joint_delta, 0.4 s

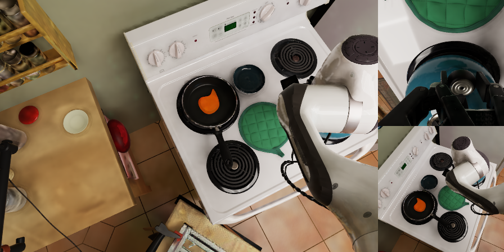R joints 6 9 8 -110 -19 125 72, 621 103 136, 16 -21 -97, 75 66 -2, 40. Camera 217 317 791, 22 14 -97, 52 -85 0

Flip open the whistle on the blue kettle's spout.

R429607515692723325321461
